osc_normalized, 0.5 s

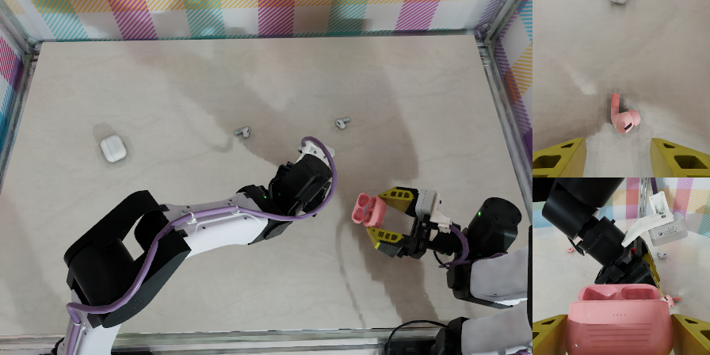R 242 -203 107, 42 91 -7, 91 -42 0, 60. L 355 -96 33, 63 -38 -68, -53 -85 -2, 39. Camera -6 2 812, 42 -1 -91, -3 -100 -1

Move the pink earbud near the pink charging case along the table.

[0.000, 0.000, 0.000, 0.000, 0.000, 0.000, 0.58, 0.046, -0.029, -0.074, -0.002, -0.008, 0.005, 0.14]
